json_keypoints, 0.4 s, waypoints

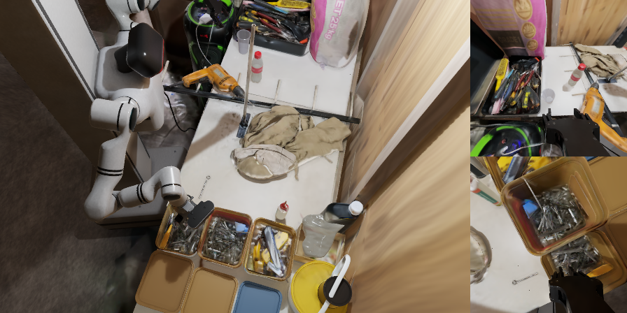R 148 -400 76, 4 4 -100, -71 -71 -5, 22. L 320 428 199, 50 -19 -85, -37 -93 -1, 64. Camera 286 -801 1327, 3 45 -89, 100 -7 0
{"right": {"points": [143.6, -404.0, 195.6, 162.9, -384.9, 76.8, 133.5, -414.4, 74.6]}, "left": {"points": [260.2, 450.6, 300.3, 304.2, 389.2, 198.1, 335.5, 467.3, 199.2]}}

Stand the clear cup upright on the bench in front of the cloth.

{"right": {"points": [141.9, -404.9, 190.5, 161.2, -386.0, 71.7, 130.9, -415.2, 69.6]}, "left": {"points": [242.2, 413.8, 214.3, 331.1, 375.3, 131.9, 332.2, 459.3, 136.9]}}
